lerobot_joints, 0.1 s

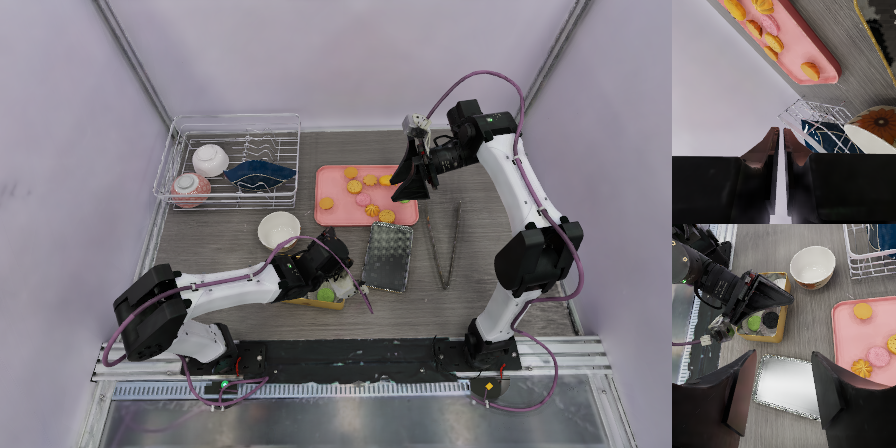R joints 10 102 105 -80 -68 -62, 307 -107 283, -8 93 -36, 97 0 -22, 50. L joints -61 80 43 -5 -27 99, 273 41 137, 72 -35 -60, -23 70 -68, 5. Camera -169 15 944, 50 1 -86, -1 -100 -2
{"right_j1.pos": 9.5, "right_j2.pos": 101.7, "right_j3.pos": 105.1, "right_j4.pos": -80.3, "right_j5.pos": -68.1, "right_j6.pos": -62.4, "right_grip.pos": 56, "left_j1.pos": -61.0, "left_j2.pos": 80.2, "left_j3.pos": 43.0, "left_j4.pos": -5.3, "left_j5.pos": -27.2, "left_j6.pos": 98.9, "left_grip.pos": 6}

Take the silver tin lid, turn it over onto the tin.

{"right_j1.pos": 9.5, "right_j2.pos": 101.7, "right_j3.pos": 105.1, "right_j4.pos": -80.3, "right_j5.pos": -68.1, "right_j6.pos": -62.4, "right_grip.pos": 55, "left_j1.pos": -61.5, "left_j2.pos": 86.5, "left_j3.pos": 51.6, "left_j4.pos": -14.8, "left_j5.pos": -17.2, "left_j6.pos": 85.8, "left_grip.pos": 12}
